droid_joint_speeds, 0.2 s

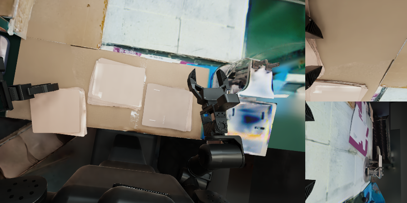R joints 2 -8 -9 -156 -19 78 4, 472 -216 196, 93 18 -31, 19 -98 -2, 94. L joints -25 112 -59 -119 127 29 -11, 299 358 38, 34 -54 -77, 12 -79 60, 50. Camera 292 49 808, 3 -15 -99, 18 -97 15

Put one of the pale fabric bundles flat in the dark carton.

[0.00, 0.00, 0.00, 0.00, 0.00, 0.00, 0.00, 0.00, 0.04, 0.36, -0.08, -0.08, 0.00, 0.08, -0.41, 0.47]
